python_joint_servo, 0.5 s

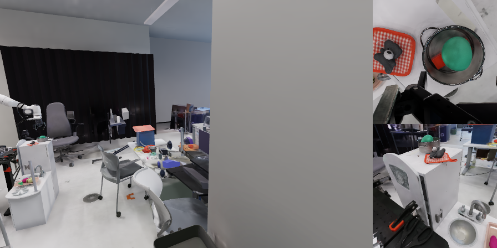R joints 20 17 -18 -107 7 124 33, 624 40 147, 0 2 -100, 57 82 1, 88. Camera 1527 -2984 790, 36 91 -22, 93 -36 0
arm.servo_j([0.347, 0.299, -0.311, -1.866, 0.124, 2.159, 0.582])
arm.gripper.move(0.088)

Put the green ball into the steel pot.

arm.servo_j([0.347, 0.324, -0.311, -1.838, 0.125, 2.156, 0.584])
